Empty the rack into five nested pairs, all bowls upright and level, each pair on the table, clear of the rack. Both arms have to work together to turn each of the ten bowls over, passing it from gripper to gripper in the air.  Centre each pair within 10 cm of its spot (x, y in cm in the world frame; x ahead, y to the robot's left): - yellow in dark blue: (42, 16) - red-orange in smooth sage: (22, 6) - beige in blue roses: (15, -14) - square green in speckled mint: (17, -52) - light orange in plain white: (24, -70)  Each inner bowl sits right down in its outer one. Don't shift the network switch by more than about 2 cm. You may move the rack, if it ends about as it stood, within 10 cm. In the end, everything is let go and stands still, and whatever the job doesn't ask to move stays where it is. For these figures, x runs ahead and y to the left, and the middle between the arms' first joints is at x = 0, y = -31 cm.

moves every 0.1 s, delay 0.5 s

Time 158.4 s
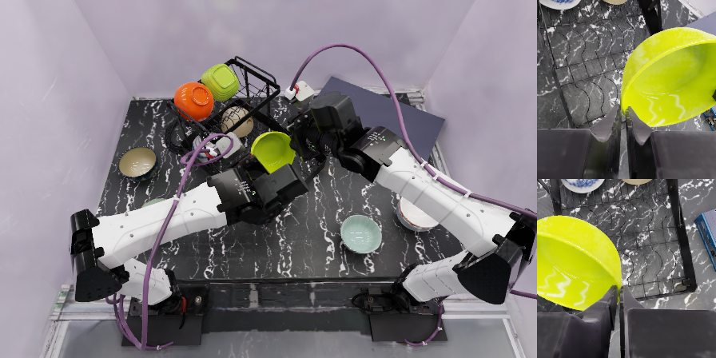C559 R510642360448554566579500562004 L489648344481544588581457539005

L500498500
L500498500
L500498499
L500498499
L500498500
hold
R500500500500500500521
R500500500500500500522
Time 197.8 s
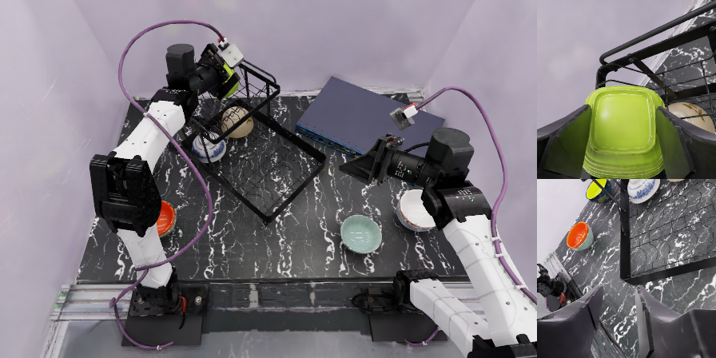C559 R539638342420522555556559558031 L468638423554524581562554443060

R489505493490494508500 L505445465499494479490
R490506494490494508500 L506453463497494478490
R490506494489494508500 L508465463494493477490
R488505494488493508500 L512475458491493474490
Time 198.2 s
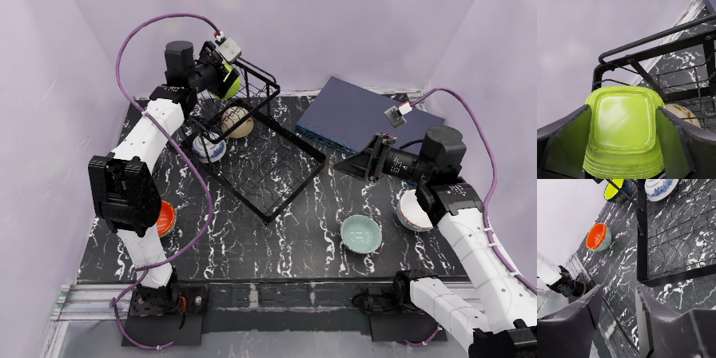C559 R536638343416519551549568555031 L468637422553526581566546441060

R487506493487492509500 L515474454491493473490
R487505492487492509500 L516472451492493471490
R488505492487492509500 L515471451493492471490
R488504492487493509500 L515476451493492470490
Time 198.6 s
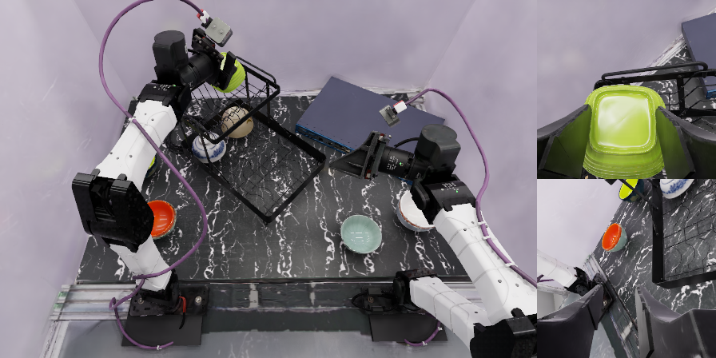C559 R532638343413516546540576551031 L471621413553516583578528444060

R488503493488493509500 L515479453493492470490
R489503493487493509500 L514484455493491470490
R489503493487493509500 L513487457493491469490
R490503493487493509500 L512492458493491469490
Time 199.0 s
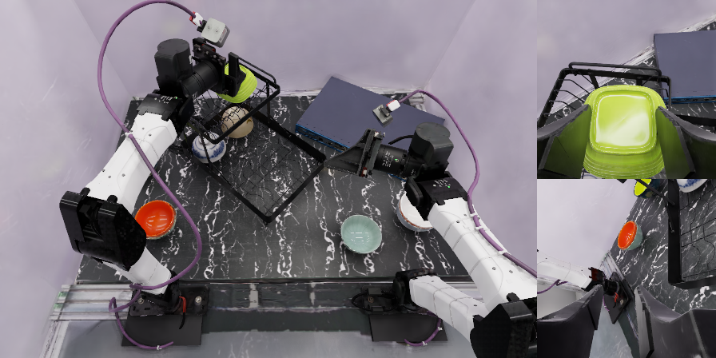C559 R529637343410512541532583546031 L477619401552515584585502447060

R489503492487492508500 L510495460493491469490
R490502492487492508500 L509498461493491469490
R490502492487492508500 L507499463494491468490
R490502492487493508500 L505503465494491468490
